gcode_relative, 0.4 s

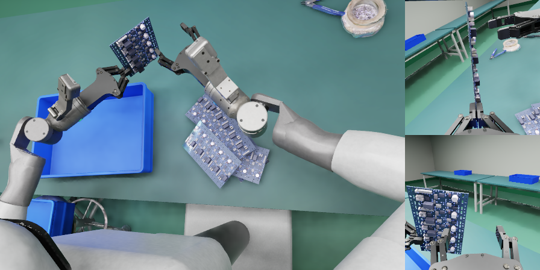R 485 33 312, 71 69 8, 70 -72 1, 71. L 459 177 244, 67 -72 -16, -74 -63 -23, 2. Camera 151 -199 852, 21 26 -94, 5 -96 -26

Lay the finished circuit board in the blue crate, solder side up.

T1 G91 G1 X-3.5 Y-13.9 Z0.8 A0.0 B0.0 C0.0 S72.4
T2 G91 G1 X-23.9 Y43.2 Z-11.9 A15.5 B-5.2 C-4.3 S0.0
